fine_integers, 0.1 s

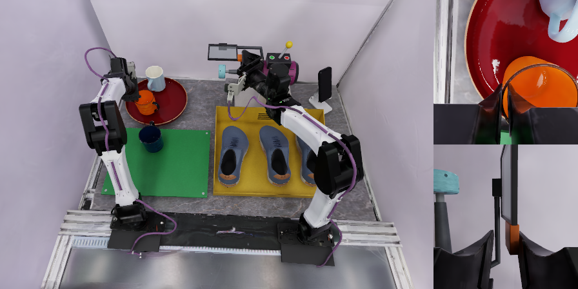R 510 -30 353, 71 71 3, -4 0 100, 30. L 517 428 87, 57 11 -81, 21 -98 1, 6. Camera -165 19 903, 50 2 -86, 7 -100 2
51049,-3037,35328,6906,17316,17639,3003,51677,42783,8737,-29233,-3131,-9384,603

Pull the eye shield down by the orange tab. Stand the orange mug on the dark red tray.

50764,-2971,34699,7188,17434,17527,3052,51677,42783,8737,-29229,-3131,-9389,0
